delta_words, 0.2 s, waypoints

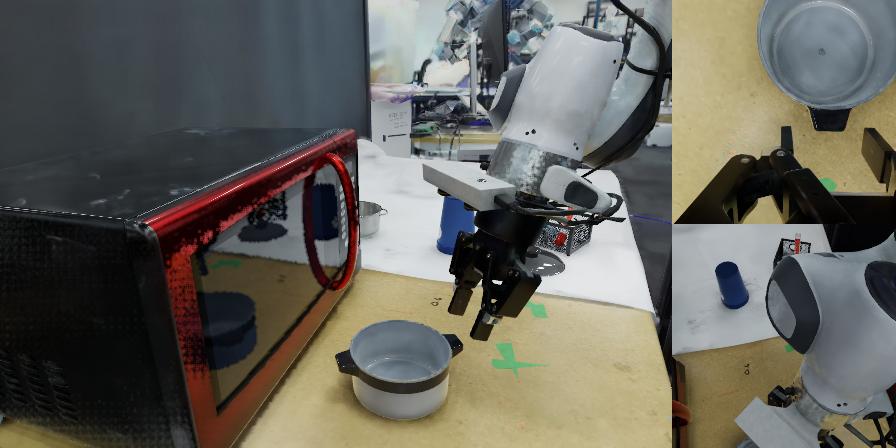R 150 308 473, -33 94 -8, -22 1 98, 55. Camera 394, -2 35 94, 100 4 0

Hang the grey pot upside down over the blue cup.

R left 10 down 20 away 4 tipleft 1 open 1
